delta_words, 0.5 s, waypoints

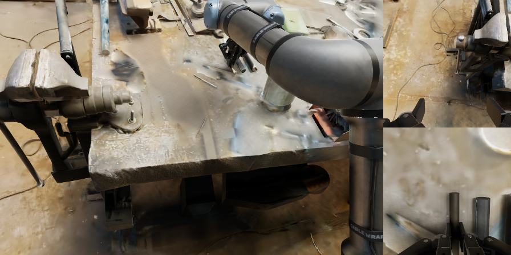R 251 677 811, 1 100 0, 96 0 29, 14. L -438 330 178, -11 89 45, 95 -3 30, 87. Camera 699, 12 81 58, 99 -14 0

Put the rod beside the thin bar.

R down 5 tipaway 0 close 14 L open 1
